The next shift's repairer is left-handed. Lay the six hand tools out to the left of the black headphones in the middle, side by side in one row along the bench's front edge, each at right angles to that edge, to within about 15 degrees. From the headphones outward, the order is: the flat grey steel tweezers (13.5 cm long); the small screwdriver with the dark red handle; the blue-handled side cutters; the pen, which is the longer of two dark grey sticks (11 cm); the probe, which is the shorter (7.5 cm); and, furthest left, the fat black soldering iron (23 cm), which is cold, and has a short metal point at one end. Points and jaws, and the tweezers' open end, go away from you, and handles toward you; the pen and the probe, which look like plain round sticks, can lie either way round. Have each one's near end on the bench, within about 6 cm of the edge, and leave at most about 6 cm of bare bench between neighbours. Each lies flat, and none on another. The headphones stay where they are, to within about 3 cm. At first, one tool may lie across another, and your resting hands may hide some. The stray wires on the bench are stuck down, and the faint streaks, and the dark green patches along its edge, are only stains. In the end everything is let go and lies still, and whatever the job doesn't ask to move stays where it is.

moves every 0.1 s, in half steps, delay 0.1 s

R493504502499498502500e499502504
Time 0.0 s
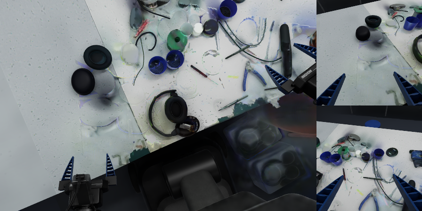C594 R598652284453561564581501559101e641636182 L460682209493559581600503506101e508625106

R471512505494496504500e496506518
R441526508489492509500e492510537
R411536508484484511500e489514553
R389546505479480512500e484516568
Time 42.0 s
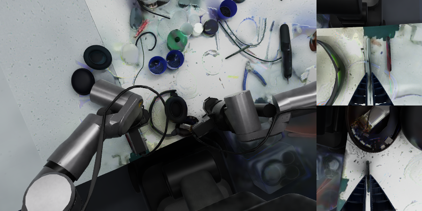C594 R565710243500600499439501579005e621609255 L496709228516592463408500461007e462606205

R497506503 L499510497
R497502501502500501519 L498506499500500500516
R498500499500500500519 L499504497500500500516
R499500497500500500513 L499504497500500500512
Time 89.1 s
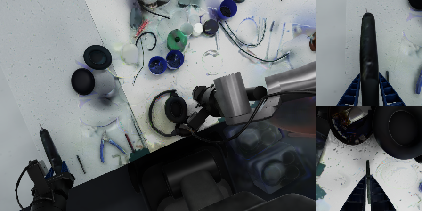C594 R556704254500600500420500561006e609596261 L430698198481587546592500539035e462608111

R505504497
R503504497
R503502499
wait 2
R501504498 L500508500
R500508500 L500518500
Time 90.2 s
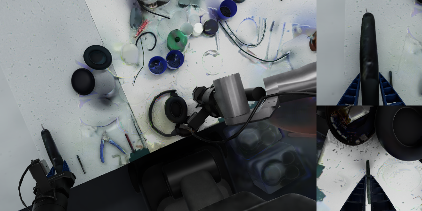C594 R557707254501600500420500560006e609598261 L429704197481587545592500539035e463611112

R498508499 L503522503
R497508501 L503522503
R496510501 L503518505
R497512501 L503516505
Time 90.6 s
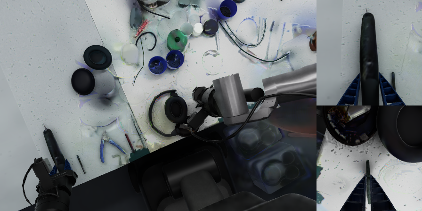C594 R557709254500600500421500561006e609601260 L429707197481587545592500539035e463613113

R499512502 L503512505
R500510500 L503508505
R500504500500498500518 L503504505502500501521
R500500500500498500518 L503502505502500501521
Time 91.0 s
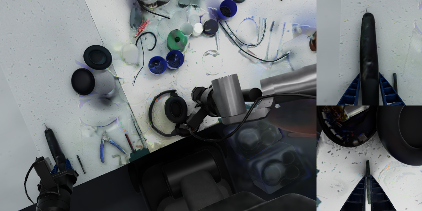C594 R556711254500600500420500560010e609602260 L429710198480587545592500539037e464615114

R499500502500500500512e507506498 L503502503500500500517
Re505506497 L504502501
L503500503
L503500503
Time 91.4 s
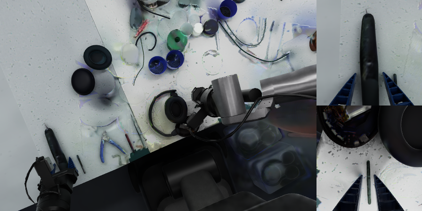C594 R557711254500600500420500560022e609602260 L429710198480587545592501539054e464615114

hold
R499452502 L502460501
R498404499 L502420501
R510388514500514500507 L496396499502500501475
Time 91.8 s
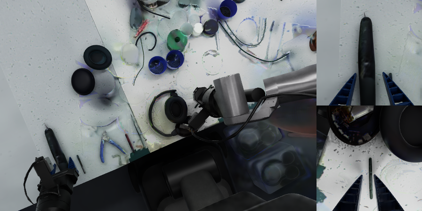C594 R557705253501600499420501561022e611599260 L430704198481587546592500539054e463612113

R532394525499528497507 L497390497500500500475
R556410540499534496500 L496388494499500502486
R567422545499534496500 L497386497
R543458529499520497500 L497436495
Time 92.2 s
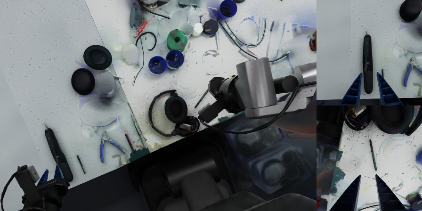C594 R566685258504600497434505575029e620587262 L430681198481586546592499540030e460599108

R509486511 L496482499
hold
hold
hold
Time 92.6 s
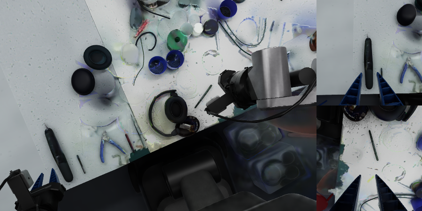C594 R569681261504600497439505579029e628583260 L430676198480586546592500539030e460595107

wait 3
R518506516499514502500e519502494
R566520555496548505500e564506477
R641532597496584505500e610506454
R708532617502602501500e625494434
R730518601508594494500e609482431
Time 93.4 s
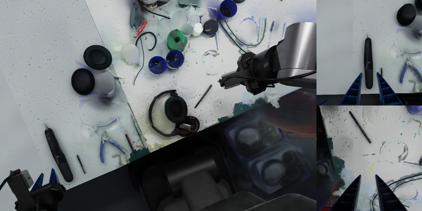C594 R588685276498600495475504597029e639583255 L430676198480586546592500539030e460595107

R675506562509562492500e569482449
R577502521503526497500e528492478
R515502501
hold
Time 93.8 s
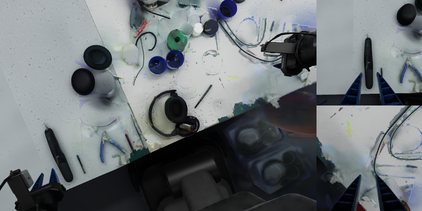C594 R615686287500600500512500599029e652580247 L430676198480586546592500539030e460595107

hold
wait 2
L502502501e499502502
L508508507501500496500e498510506
L519518519503500492500e499524510
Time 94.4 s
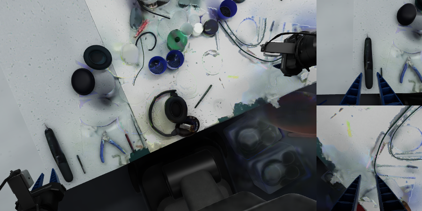C594 R615686287500600500512500599029e652580247 L430677198481587546592499539030e460596108

L532526532504498489500e499540516
L544534544507498485500e501552523
L556538559508498482500e500562532
L574542571507502479500e498570544
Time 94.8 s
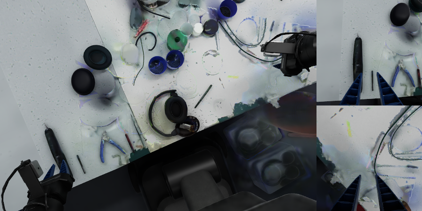C594 R615686287500600500512500599029e652580247 L439684206490587549590488541030e459605113

L591540587508506477500e498574556
L611538598508510475500e501576568
L631532608508514475500e501576580
L648524612506520475500e502572595
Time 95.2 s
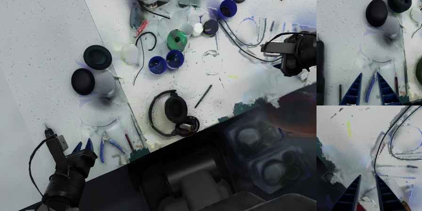C594 R615686287500600500512500599029e652580247 L458692222505585552589473536030e459618123

L664512615505526478500e506566609
L674500610504532482500e509558621
L684490601504538487500e512546628
L686482587505540491500e517532632
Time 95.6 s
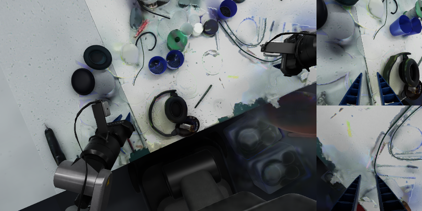C594 R615686287500600500512500599029e652580247 L496695245530582549589458515030e461631149

L684476567503544497500e522518636
L673476549503546505500e527504635
L659476536504546512500e532492633
L640480521506546519500e537482624
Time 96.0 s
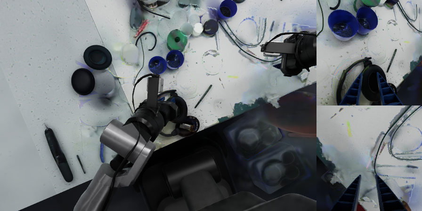C594 R615686287500600500512500599029e652580247 L532691256543582538590460486030e467633175

L618484512509544524500e540472614
L597488505508542526500e540464602
L575494502510538527500e541460592
L556496502512532527500e538460576
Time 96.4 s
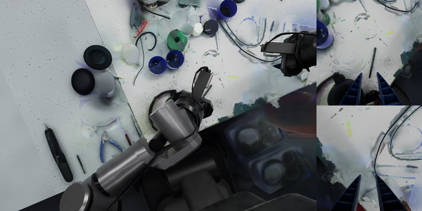C594 R615686287500600500512500599029e652580247 L552689256538587530588477458030e474627196

L537500502512528527500e537462565
L526500504511524525500e533464553
L515500505510518520500e529470541
L511498506510512516500e522478528
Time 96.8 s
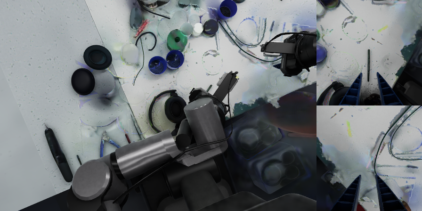C594 R615686287500600500512500599029e652580247 L558689256528591531582493444030e480621207

L506498506505508510500e515486518
L505498504e508494509
hold
hold
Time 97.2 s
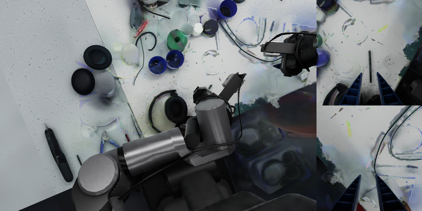C594 R615686287500600500512500599029e652580247 L558689257524592532580500440030e483619210

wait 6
L502510501
L502522501
L500528500
L500528500
